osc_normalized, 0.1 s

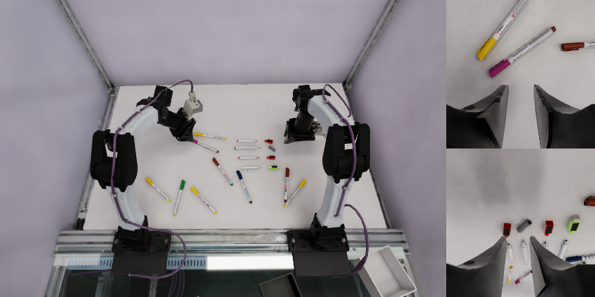R 382 -240 77, 2 -4 -100, -100 7 -2, 29. L 391 153 95, 19 -62 -76, -87 -46 16, 32. Camera -171 6 960, 50 1 -87, 0 -100 -2

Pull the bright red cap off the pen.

[0.002, 0.000, 0.007, 0.005, -0.004, 0.003, 0.32, 0.002, 0.000, 0.006, -0.001, -0.004, -0.001, 0.25]
